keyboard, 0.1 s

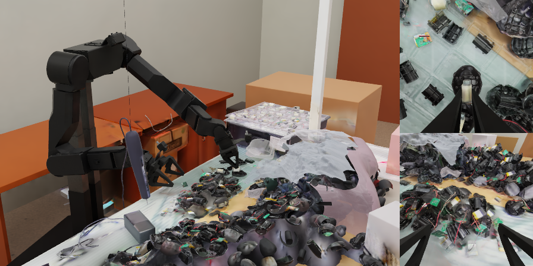R -86 719 1496, 88 35 -33, -34 -3 -94, 99. L 144 755 1692, 42 91 -2, -1 -1 -100, 14. Camera 804, 0 34 94, 100 0 0

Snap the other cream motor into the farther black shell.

L> a1 f1 x14
